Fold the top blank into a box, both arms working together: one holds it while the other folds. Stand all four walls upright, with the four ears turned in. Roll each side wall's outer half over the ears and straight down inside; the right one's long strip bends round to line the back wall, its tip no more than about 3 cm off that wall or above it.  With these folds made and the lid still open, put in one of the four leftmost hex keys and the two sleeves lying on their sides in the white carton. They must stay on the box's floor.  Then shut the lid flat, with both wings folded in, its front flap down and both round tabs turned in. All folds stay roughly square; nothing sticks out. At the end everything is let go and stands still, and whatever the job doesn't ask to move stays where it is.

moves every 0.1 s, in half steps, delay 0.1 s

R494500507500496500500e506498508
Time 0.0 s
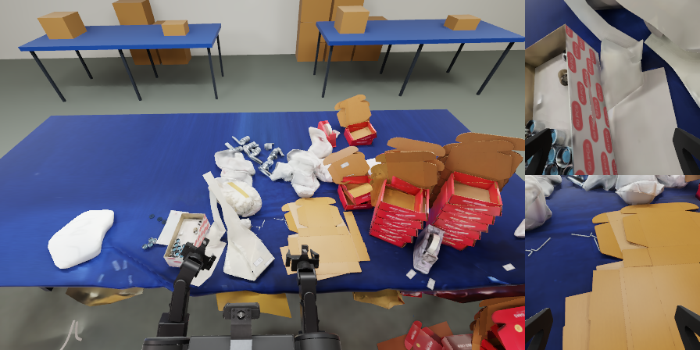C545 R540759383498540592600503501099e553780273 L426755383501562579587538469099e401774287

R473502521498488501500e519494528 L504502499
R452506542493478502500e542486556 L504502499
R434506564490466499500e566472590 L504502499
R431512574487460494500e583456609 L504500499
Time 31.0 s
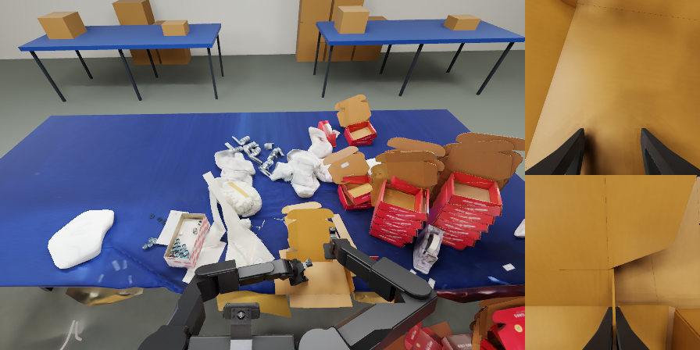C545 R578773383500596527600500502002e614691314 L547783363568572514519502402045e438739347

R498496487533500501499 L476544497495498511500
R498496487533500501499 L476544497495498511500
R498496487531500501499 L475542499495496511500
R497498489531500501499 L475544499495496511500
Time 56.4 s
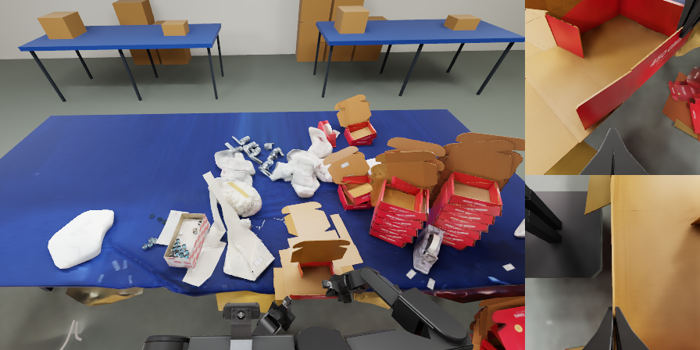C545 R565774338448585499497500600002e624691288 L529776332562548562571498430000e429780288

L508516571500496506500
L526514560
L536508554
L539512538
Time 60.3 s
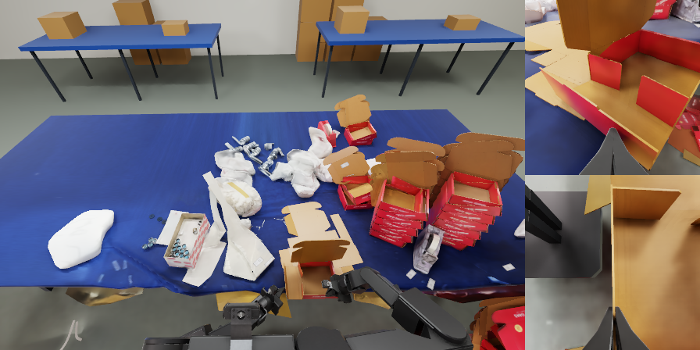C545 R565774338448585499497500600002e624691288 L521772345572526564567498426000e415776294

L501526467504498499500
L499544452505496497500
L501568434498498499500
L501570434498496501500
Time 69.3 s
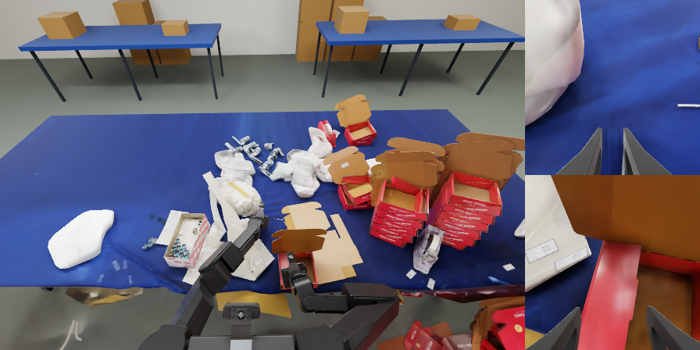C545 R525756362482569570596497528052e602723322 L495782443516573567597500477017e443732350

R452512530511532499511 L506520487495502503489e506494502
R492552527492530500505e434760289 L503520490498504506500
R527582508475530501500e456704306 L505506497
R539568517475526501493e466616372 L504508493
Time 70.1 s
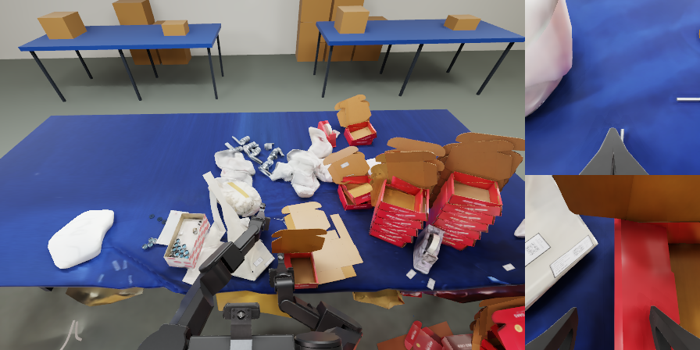C545 R516771363497577564600500506055e580761307 L496784442516573566597501476000e443731351

R499522510487502500487 L506500495
R502518509490500497480 L505484497
R510520507491502495488 L507470496e487486509
R513518506493502496492e516474523 L509444492e472486509
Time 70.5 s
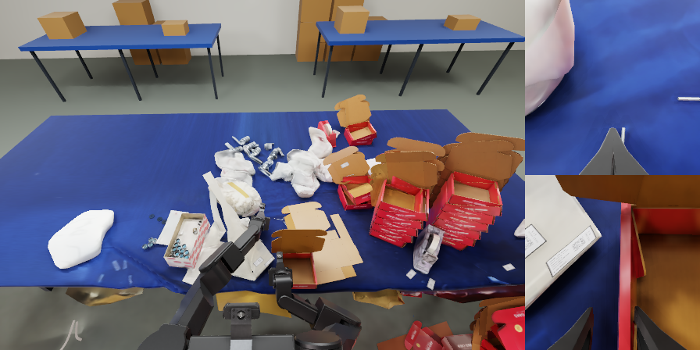C545 R514776364496582557600502505029e580759311 L496784441515574565597500477000e442731351

R514508508 L503420490506506502500
R513502506501500496489 L510398486507506498500
R512502503499500498490 L516390482507506498500
R510500503499502498504e511478520 L521414492509508496500
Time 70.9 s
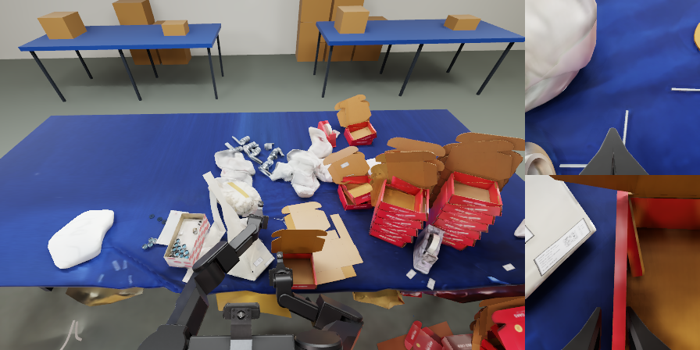C545 R515778364496584554600501505017e581756314 L493775437513577562598500479000e436730351

R511496505501502498510e512474524 L522442502511508497500
R509490511503500497515 L512474501506504500500
R510490507502502499510 L508484500504504501500
R506472502513502500508 L508484500504504501500
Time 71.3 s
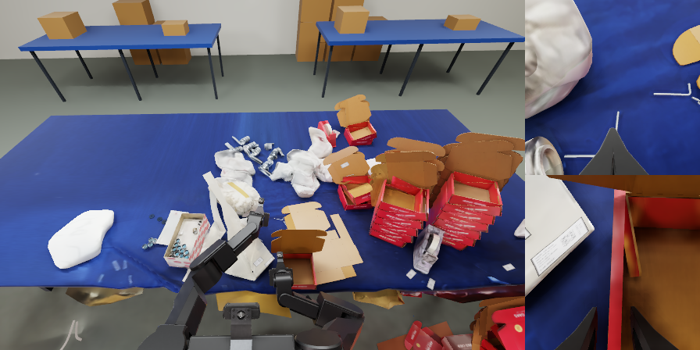C545 R516778364497584554600500505028e582753317 L495768436515575564597499477000e434729352

R504450499523500500500e512472524 L508484500504504499500
R498436491524498503500e517458534 L506482502
R499422496531496501500 L503486503
R499448496519496499500e506512479 L501492502
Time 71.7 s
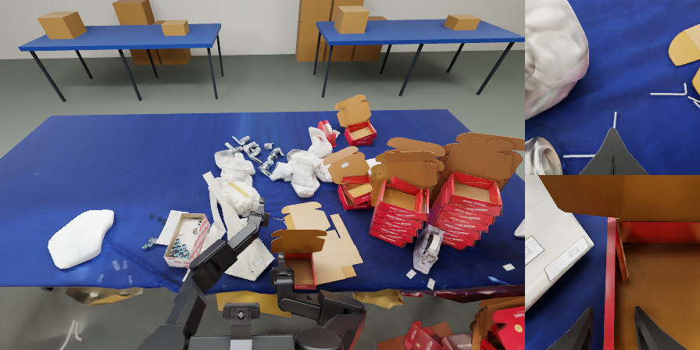C545 R517769365498574567600500504033e583750319 L496767436516575565597500476000e434729352

R499486489e501526469
R500506487494508507500e498514485 Le499492504
R496496499e500490513 Le499492504
R497488503e501486517 L497496503
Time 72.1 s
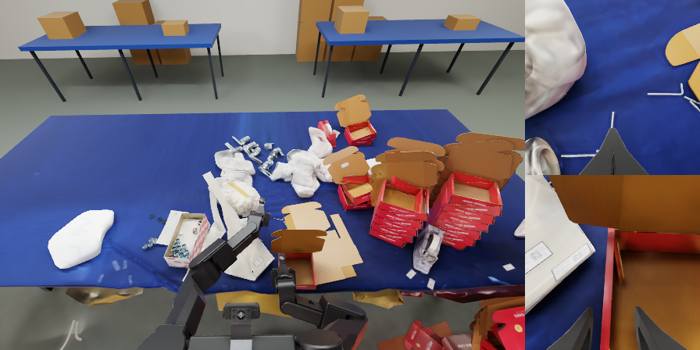C545 R517766363497572569600499505033e584753315 L496767436517575564597499476000e433728352

R498494499e501490511 L499496502
R497498497e502492509
Re502492509
Re502492509
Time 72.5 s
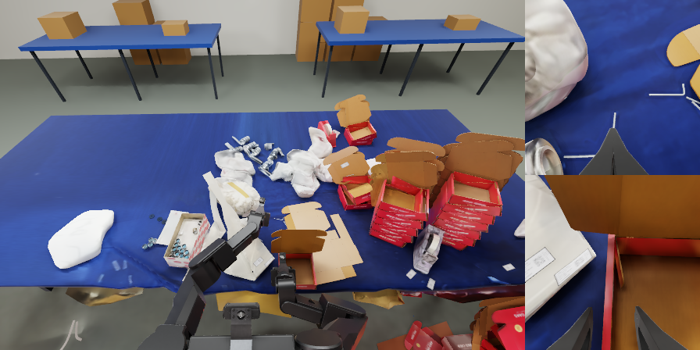C545 R517765364496571570600500505033e584752316 L496767436516574565597500475000e433727353

R500500500500500500500
L500500500500500500514
L500500500500500500510
L500502500500500500509
hold
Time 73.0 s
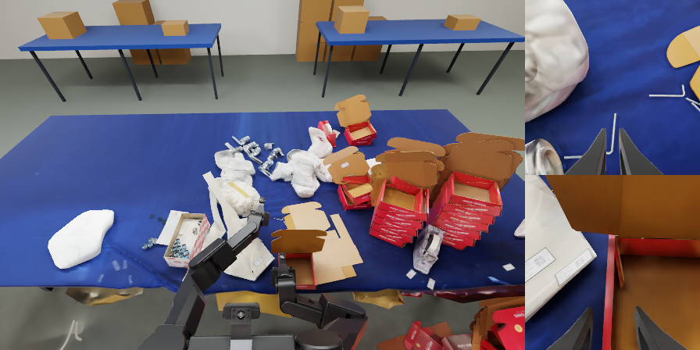C545 R517765364496571570600500505033e584752316 L496766436516574565597500476010e433727353

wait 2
L500502500499500502510
L500500500499500502510
L500500500500500500507
hold
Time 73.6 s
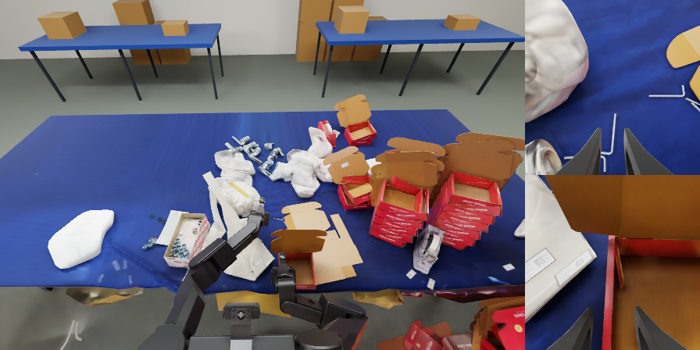C545 R517765364496571570600500505033e584752316 L496766437516574565597500475018e433727353

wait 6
L504526509
L508550517
L501568519495496503500
L508568515494496500500
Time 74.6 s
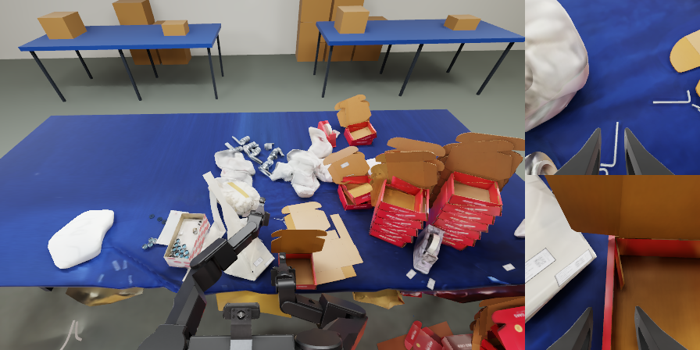C545 R517765364496571570600500505033e584752316 L496768439517572567597501474019e435727353

L504560507494496500500
L496556501496496501500
L494540498
L500534492494498500500
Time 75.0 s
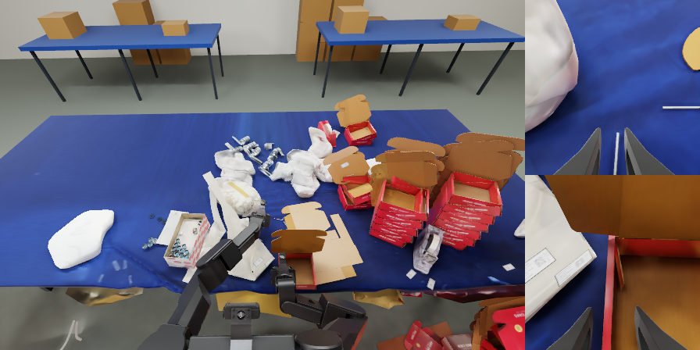C545 R517765364496571570600500505033e584752316 L496778442516573567597502475019e441727353

L509522492
L510516495
L507516496
L504518495
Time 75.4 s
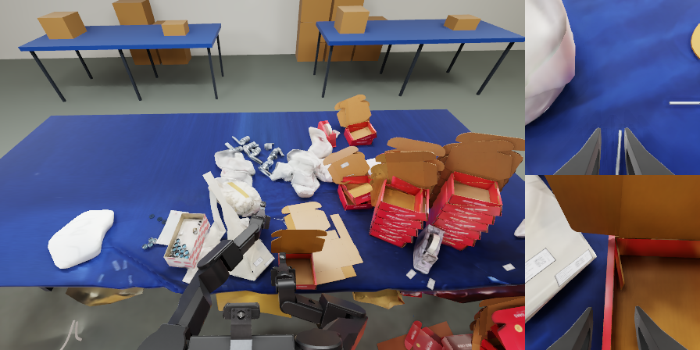C545 R517765364496571570600500505033e584752316 L496781442516573566597502475019e442728352

L506518495
L508518494
L509520492
L506520493
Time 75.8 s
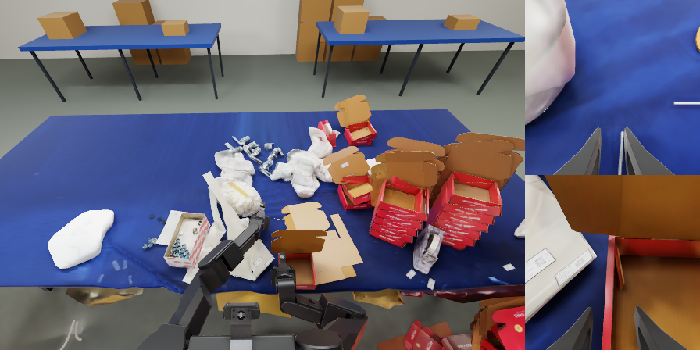C545 R517765364496571570600500505033e584752316 L496782442515573566597502475019e443728352

L505520491
L505518491
L507516492497498497492e506496502
L506512493499498498492e506494502
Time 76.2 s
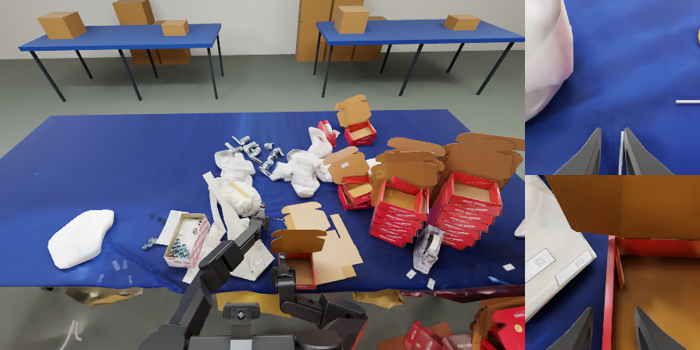C545 R517765364496571570600500505033e584752316 L497784442516574566597500476018e443728352

L501508498500502506495
L501506498
L500504500
hold
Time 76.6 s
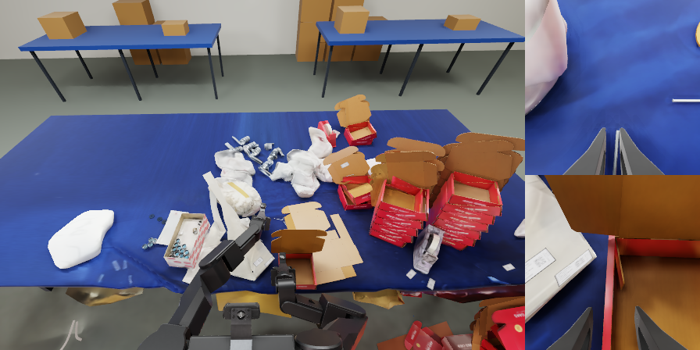C545 R517765364496571570600500505033e584752316 L497784442516573566597500476011e444727352

L499504498500500500489
L499504498500500500489
L501504498
L505504497
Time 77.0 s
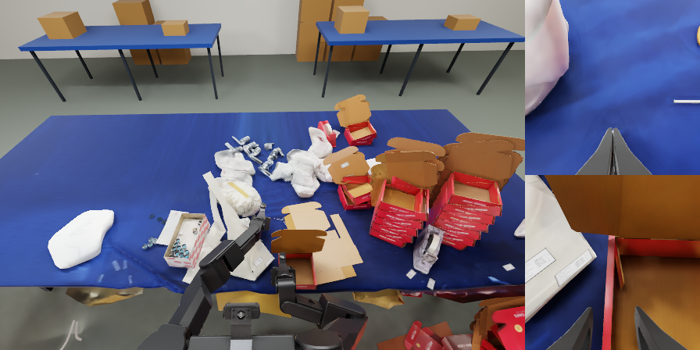C545 R517765364496571570600500505033e584752316 L497784442516573566597500476001e444727352

L501504498
L499504498
hold
hold
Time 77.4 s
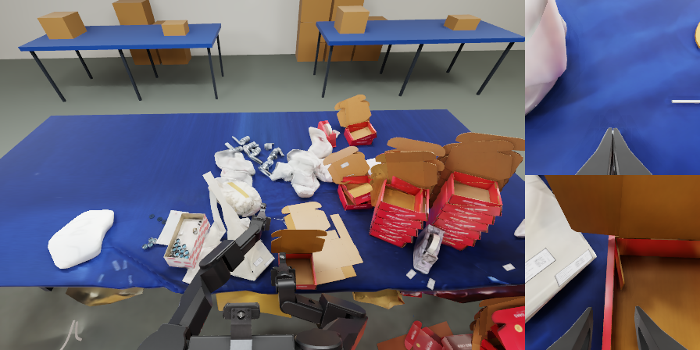C545 R517765364496571570600500505033e584752316 L497784442516573566597500476001e444727352

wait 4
L501500498
L502498499
L502484499
L501472498
L502444494
L496422493
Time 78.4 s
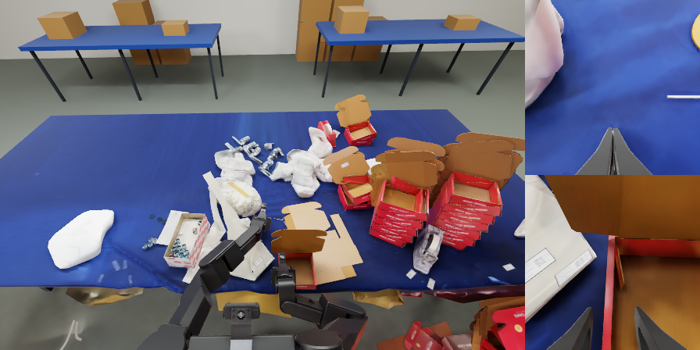C545 R517765364496571570600500505033e584752316 L497783440515575564597500477001e443727353

L499404489507504498500
L504394487509504498500
L511414497511506499500
L513444506511506497500
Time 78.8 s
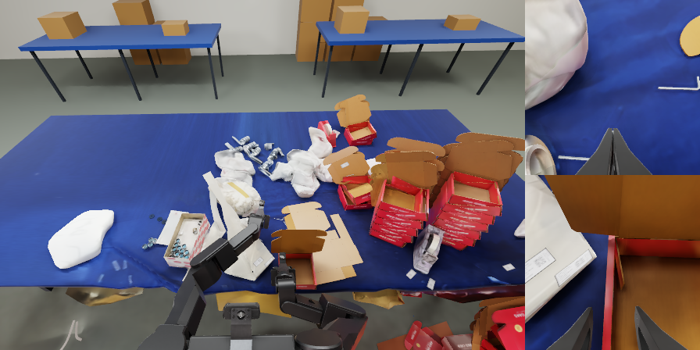C545 R517765364496571570600500505033e584752316 L496771436515576563597500478001e435726353

L504476507506502500500
L498484508
L496484507
L496486507
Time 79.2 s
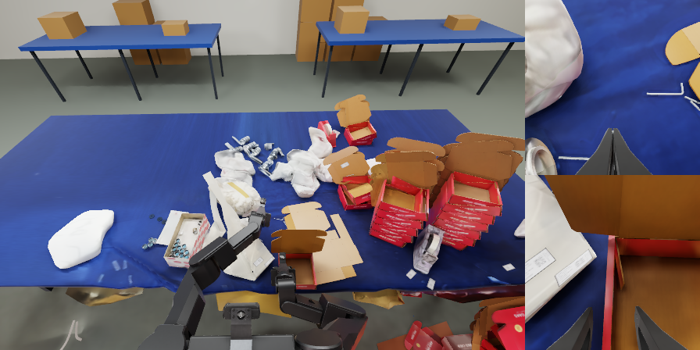C545 R517765364496571570600500505033e584752316 L497768436516575564597500476001e434725354

L496488505
L496488505
L499490504
L501490504
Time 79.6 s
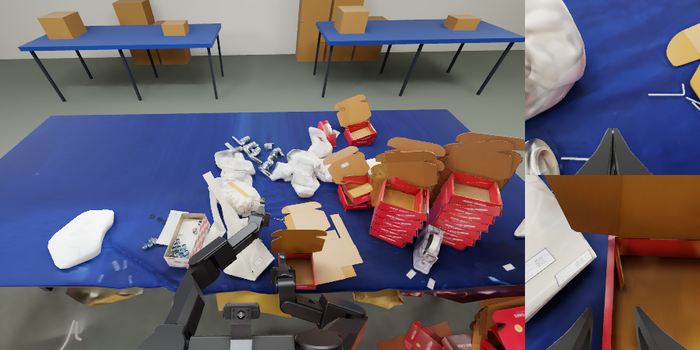C545 R517765364496571570600500505033e584752316 L496767436516574565597500476001e434725354

L501494502
hold
hold
hold
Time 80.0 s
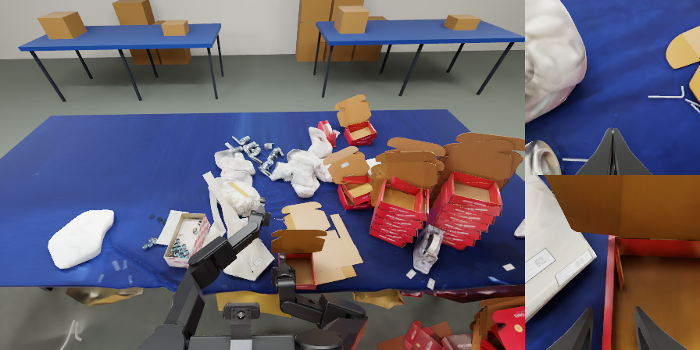C545 R517765364496571570600500505033e584753316 L496766437516574565597501476001e432724354

R497504510500502500510 L492490483498510501500
R494510519502504501511 L483482466496520501500
R493516525502506501515 L472474461499524502500
R497522524498506499510 L474480455497524503500
R499530525494504498506e490512493 L488482449495528503500
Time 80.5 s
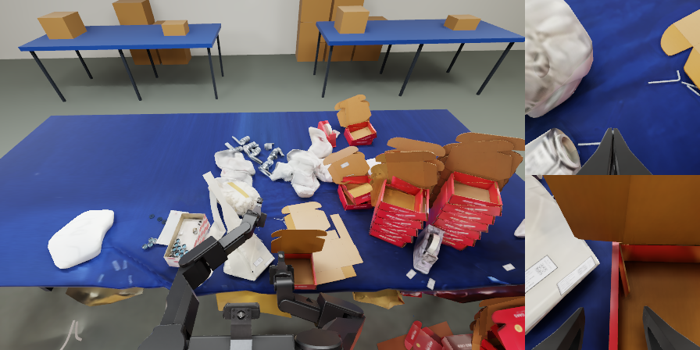C545 R515766367497570571600501504049e582754316 L492762432522575562594502465001e423724353

R503536526494502498500e494510492 L490480449496528501500
R504538522494504500500 L483478451497526503500
R507544512490502497500 L478478454497524503500
R504528507492502498500 L482476455498524501500
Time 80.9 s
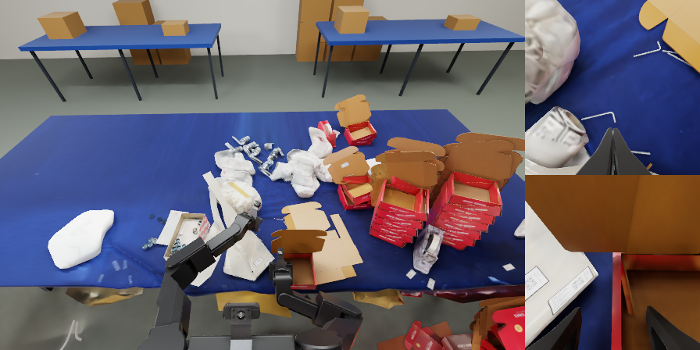C545 R515770372497571570600501503052e581755316 L489759424530578555587502450001e412723351

R505512504 L482476455498524501500
R502506501500500500461 L478476454495524503500
R501506498500500500461e504490509 L477474456495524503500
R502506494498500499484e505488512 L477472458498524501500
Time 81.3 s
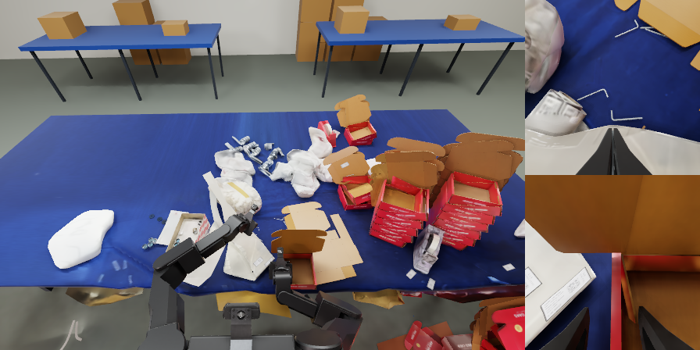C545 R515773373498573569600501502029e580755316 L484754414538580546575502434001e401720349

R497502495499496498505 L477474456498524501500e459494482
R505492504502500499519 L477474456495524503500e461494483
R505492504502502499512 L479474457494522498500
R506478493504500499510 L477478458496522501500
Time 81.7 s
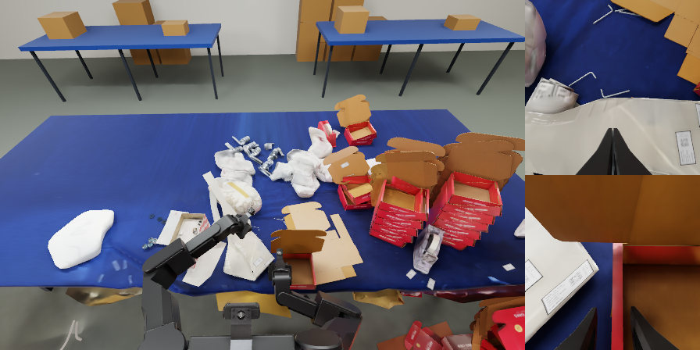C545 R514775372497574567600501503026e580755317 L480750406543582537564502423001e394718346

R504462485506500500500 L474472461498522501500
R503446474510498501500 L485478479500512500500
R501440469510498501500 L495486494
R500462479506498502500 L502496499
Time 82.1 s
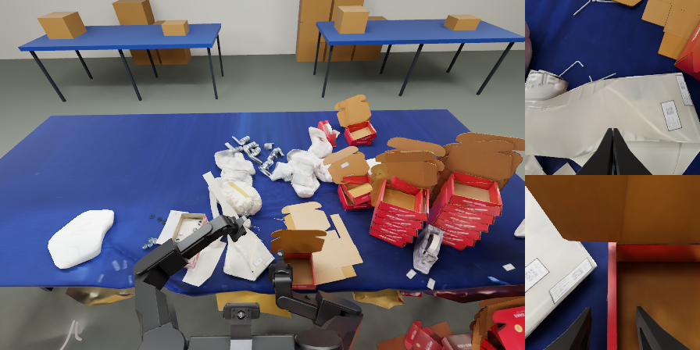C545 R515768368499571571600499502036e580754317 L476747398546584529552501415001e387715343

R503490488500504506500
R495504490496502505500e499498504
R500496500e513474529
R504490507e516470530
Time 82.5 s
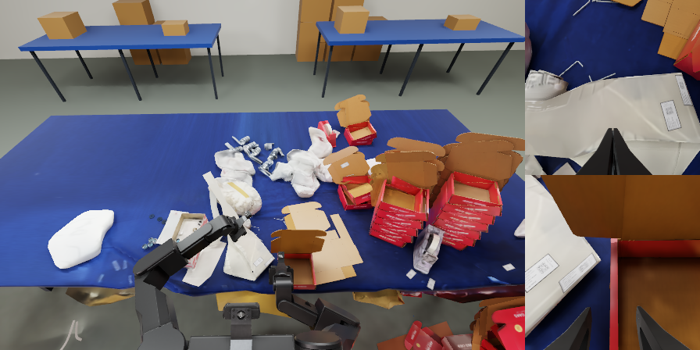C545 R515766366497571571600502502036e579760311 L476746398546584529552501415001e387715343

R503494503e510484517
Re508486515
Re508484515
Re508484515
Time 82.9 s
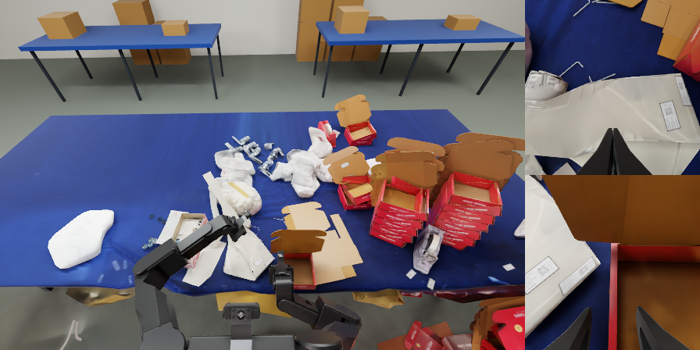C545 R515765366498570571600500503036e580758313 L476746398547584529552501415001e387715343

Re506486514
Re506486514
Re504486514
Re504486514
R540482478498480499500 L506502466500510500500
R579466456496460499500 L513502435499518502500
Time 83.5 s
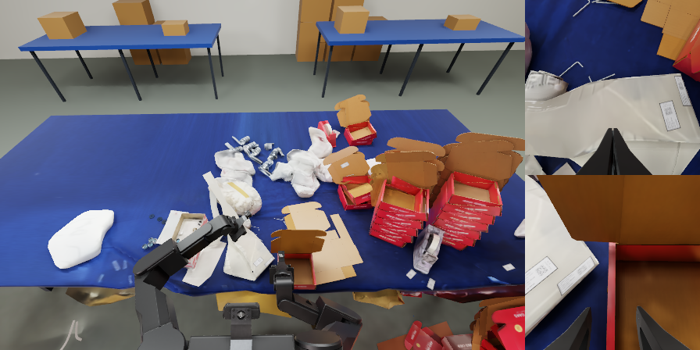C545 R515765365494571570600502506036e584754310 L476746398547584529551501414001e387715343

R626442447502458494500 L515502411499524502500
R616438446501458498500 L515510404498524501500
R608458452501454496500 L521512400498524501500
R618476468500452492500 L530514396499524504500
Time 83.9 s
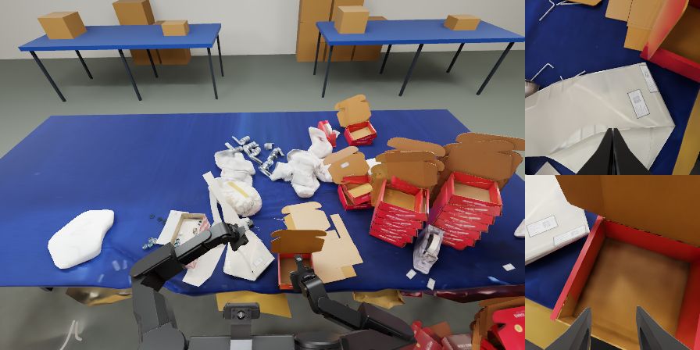C545 R533757355469573561591504542036e613727295 L480744383550583522539501408001e385716341

R632500488496452484488 L542520406499526504500
R643524508495454480488 L553522419497528503500
R643538518494454484485 L571528443498526508500e554494536
R641542518492452483493 L592530456498526508500e578490548
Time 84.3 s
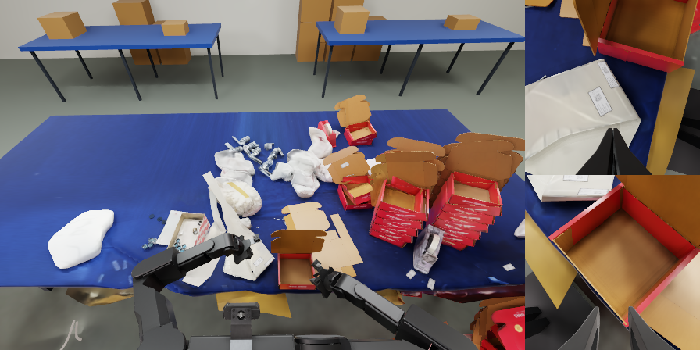C545 R549755349451575544567500574023e625691278 L485746370551584515527501404001e386718341

R642536527496454484490 L614536475501524504500
R636524533500454487494 L626540497501516498500
R626526532498454491488 L624556505498514501500
R618526532498454493492 L618556511498512501500
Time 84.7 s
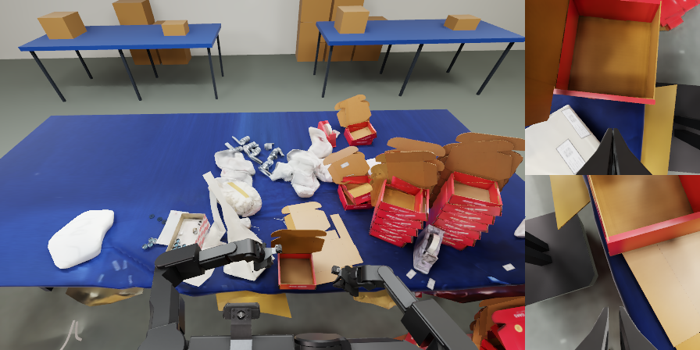C545 R575763345446584510521502598004e625692278 L510751362553585505508501400001e406719351

R572512533501480498500 L605564520499508504500
R517496536506508508500e497510516 L591572524499504504500
R507498506e503476503 L578582527
R508500494 L569590528496496505500
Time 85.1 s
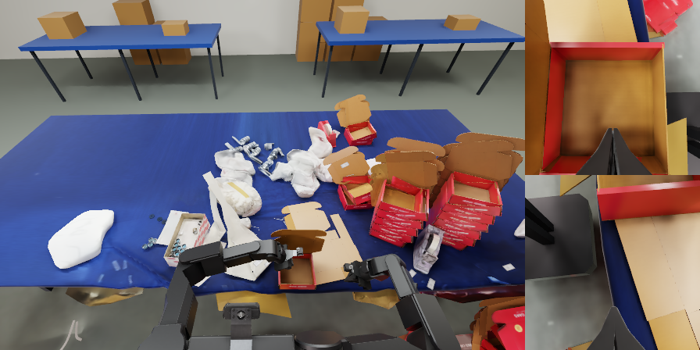C545 R586765349445584503507501600000e624703283 L531760365555583502500502400001e427721355

L557590527496496507500e576530489
R499504498 L551588525498496508500e573526486
L534580518496496505500
L516574511498496506500
